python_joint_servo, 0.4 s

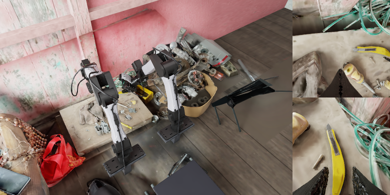R joints -1 114 60 -6 -40 -50, 424 -71 31, 39 62 -68, 86 -51 3, 36. L joints -6 115 91 -50 13 1, 440 83 100, 24 -26 -94, -19 -96 21, 0. Camera -499 377 1064, 56 -38 -74, -56 -83 0
right.servo_j([-0.017, 1.993, 1.049, -0.109, -0.694, -0.880])
right.gripper.move(0.036)
left.servo_j([-0.107, 2.005, 1.596, -0.871, 0.229, 0.016])
left.gripper.move(0.000)

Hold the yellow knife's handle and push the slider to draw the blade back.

right.servo_j([-0.021, 2.045, 1.035, -0.059, -0.745, -0.873])
right.gripper.move(0.037)
left.servo_j([-0.112, 2.046, 1.612, -0.836, 0.212, 0.000])
